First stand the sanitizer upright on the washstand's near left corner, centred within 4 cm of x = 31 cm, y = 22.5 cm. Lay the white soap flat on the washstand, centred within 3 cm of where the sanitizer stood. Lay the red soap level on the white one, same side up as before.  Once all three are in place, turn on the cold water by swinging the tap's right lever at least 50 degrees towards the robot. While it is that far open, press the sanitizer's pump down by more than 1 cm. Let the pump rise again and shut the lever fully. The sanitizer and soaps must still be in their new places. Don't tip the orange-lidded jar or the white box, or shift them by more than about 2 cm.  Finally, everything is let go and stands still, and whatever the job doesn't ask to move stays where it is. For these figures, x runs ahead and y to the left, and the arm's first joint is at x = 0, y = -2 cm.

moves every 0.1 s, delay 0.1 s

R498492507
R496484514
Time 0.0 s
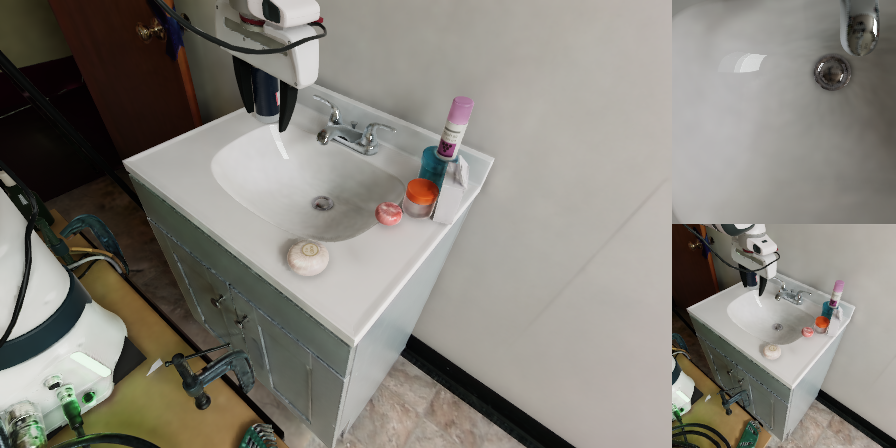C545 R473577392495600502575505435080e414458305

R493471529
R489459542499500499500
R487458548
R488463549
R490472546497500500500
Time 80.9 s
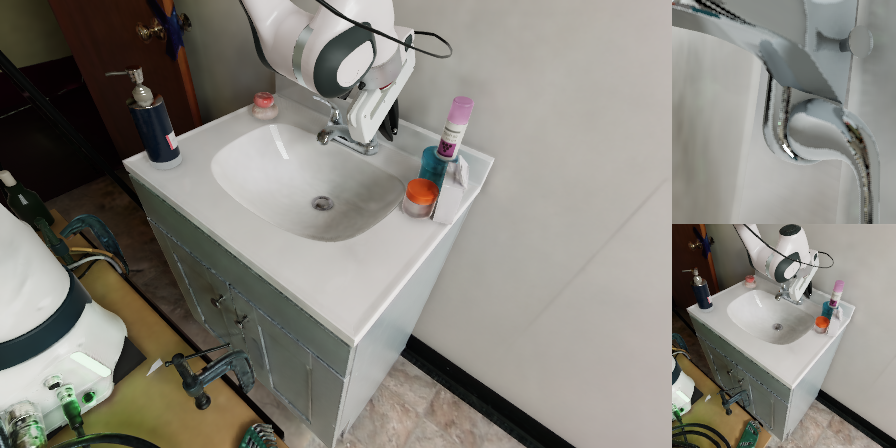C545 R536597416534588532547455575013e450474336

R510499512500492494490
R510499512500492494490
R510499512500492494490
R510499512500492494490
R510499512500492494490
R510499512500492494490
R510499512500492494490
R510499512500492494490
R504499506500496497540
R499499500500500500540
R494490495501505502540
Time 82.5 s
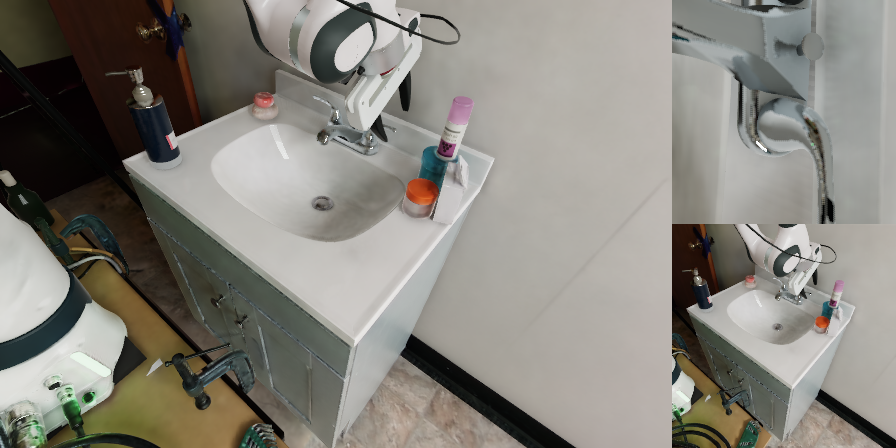C545 R536587415536587533554451569080e446470332

R474464472498503504500
R479483478498502504500
R483497485498502503500
R487504489498501503500
R489505491498501503500
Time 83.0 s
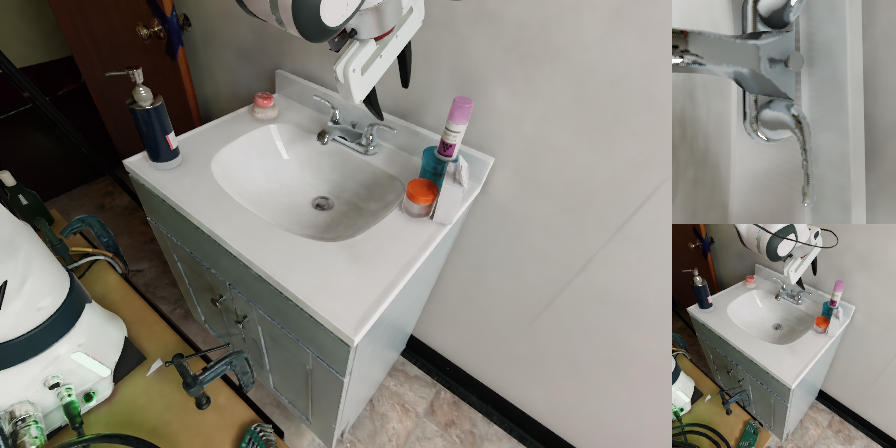C545 R532575410536587533557452567080e436463323

R491502492498501502500
R492500493
R494498495
R497497496
R499498498
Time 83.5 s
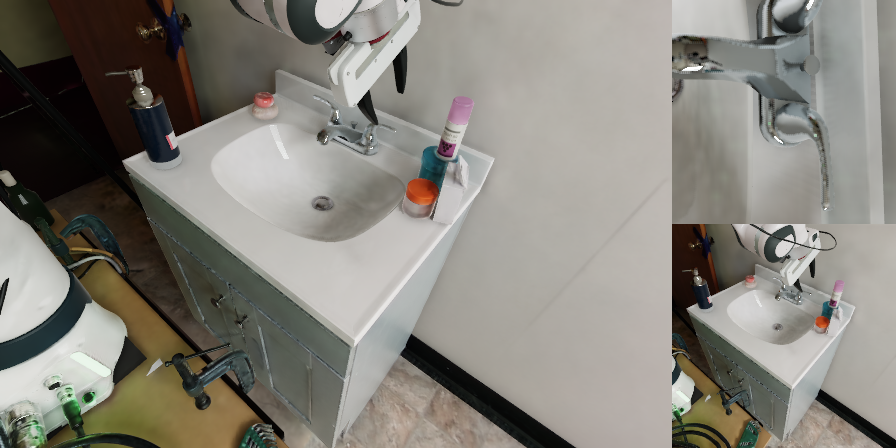C545 R529576408534589531559454567080e435463323

hold
hold
hold
hold
hold
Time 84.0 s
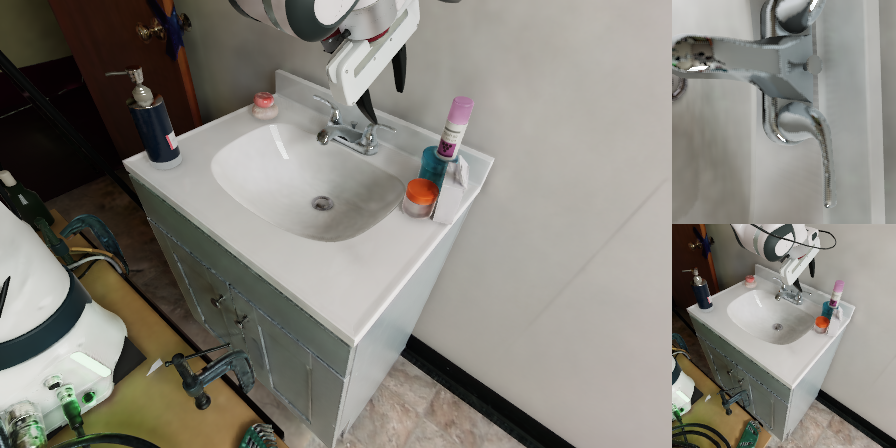C545 R529575407534589531558454567080e435462322

hold
hold
hold
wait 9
R502499501
R502499501
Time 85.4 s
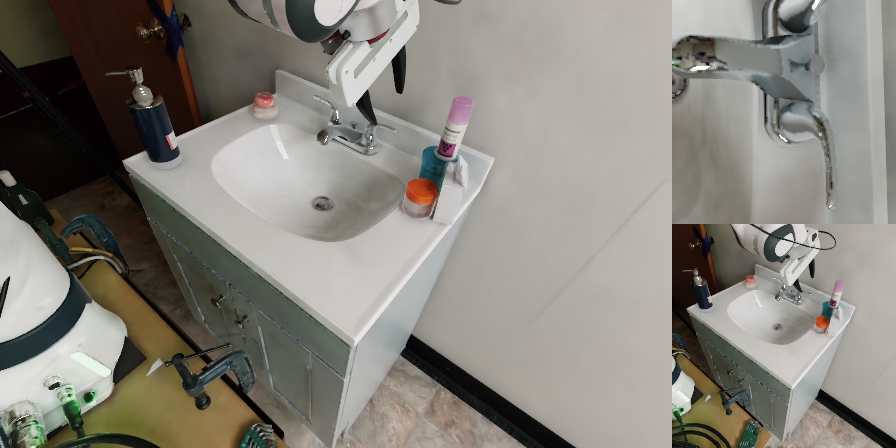C545 R529576407534589531559454567080e435462322

R502499501
